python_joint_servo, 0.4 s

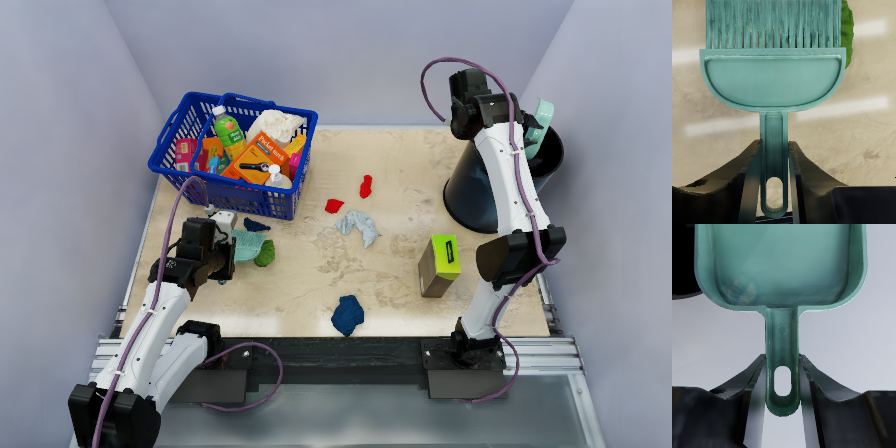R joints 9 105 122 -78 58 -58, 382 -406 384, 38 -80 -47, 58 -19 79, 26. L joints -9 46 34 -43 0 -1, 197 272 112, 56 -9 -82, -15 -99 1, 21. Camera -163 9 978, 48 -1 -88, 0 -100 1
right.servo_j([0.163, 1.840, 2.126, -1.361, 1.018, -1.015])
right.gripper.move(0.026)
left.servo_j([-0.160, 0.803, 0.585, -0.744, 0.005, -0.018])
left.gripper.move(0.021)

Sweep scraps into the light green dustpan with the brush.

right.servo_j([0.190, 1.887, 2.074, -1.318, 1.110, -1.089])
right.gripper.move(0.000)
left.servo_j([-0.175, 0.795, 0.546, -0.622, 0.020, 0.026])
left.gripper.move(0.000)
